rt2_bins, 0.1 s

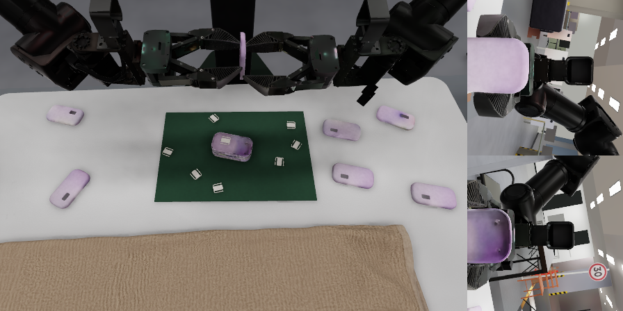R 332 -1 205, 3 100 1, 98 -2 -18, 47. L 327 9 186, -3 -100 0, -98 3 18, 60. Camera 715 -23 559, -47 1 -88, 4 100 -1

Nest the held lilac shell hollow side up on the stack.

0 127 125 127 120 129 128 158 128 130 128 132 131 132 93
